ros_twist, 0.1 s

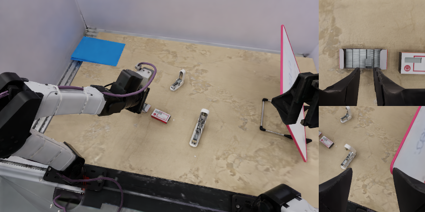R 175 -229 359, 85 30 -43, 34 -94 0, 62. L 296 157 46, 67 -18 -72, -27 -96 -1, 21. Camera -123 1 711, 54 10 -84, 18 -98 0

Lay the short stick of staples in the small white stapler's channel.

right_twist: {linear: {x: 0.000, y: 0.000, z: 0.000}, angular: {x: 0.00, y: 0.00, z: 0.00}}
right_gripper: {position: 0.062}
left_twist: {linear: {x: 0.020, y: -0.010, z: 0.002}, angular: {x: 0.01, y: -0.03, z: -0.07}}
left_gripper: {position: 0.021}
